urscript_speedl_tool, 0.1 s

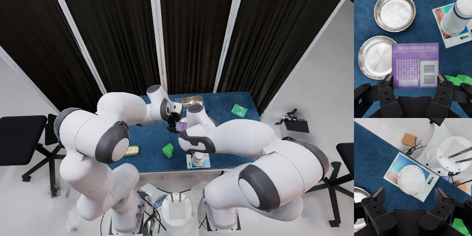R 109 974 436, 10 98 -16, -82 0 -57, 81. L -10 955 575, 33 94 -8, -23 0 -97, 59. Camera 1102, -1 83 56, 100 1 0

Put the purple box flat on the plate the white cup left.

speedl(in_tool([-0.078, -0.025, -0.061, -0.07, -0.43, -0.53]), a=5) # right
rq_move(0) # right
speedl(in_tool([-0.002, 0.006, 0.003, 0.00, 0.00, 0.00]), a=5) # left
rq_move(120) # left
